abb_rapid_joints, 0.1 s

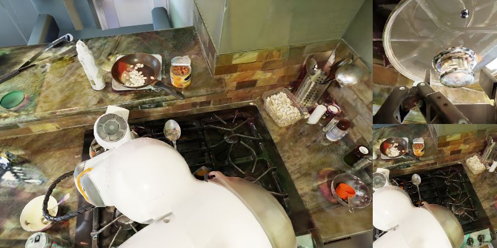R joints 8 17 13 -127 -4 176 -5, 633 245 105, 46 23 -86, -46 89 -1, 66. Camera 155 50 814, 58 -10 -81, -18 -98 0
MoveAbsJ [7.7,16.9,12.6,-126.8,-4.1,175.7,-4.9], vmax, fine, tool0;
g_MoveTo 65.8;

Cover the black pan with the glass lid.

g_MoveTo 26.0;
